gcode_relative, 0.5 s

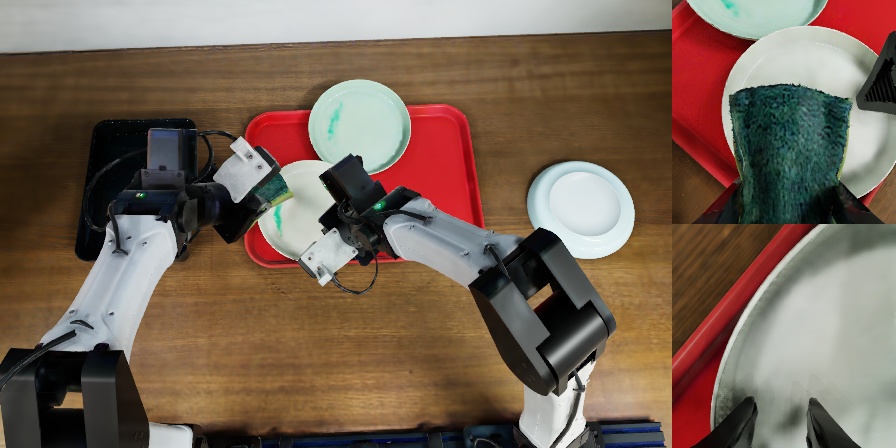R 346 19 24, 26 28 -92, 65 66 38, 24. L 369 144 133, 40 -50 -77, -77 -63 1, 36. Camera 24 33 901, 36 -1 -93, -4 -100 -1

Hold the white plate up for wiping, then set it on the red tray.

T1 G91 G1 X-1.4 Y-2.0 Z5.0 A0.0 B-0.4 C0.3 S0.0
T2 G91 G1 X0.0 Y0.0 Z0.0 A0.0 B0.0 C0.0 S25.5
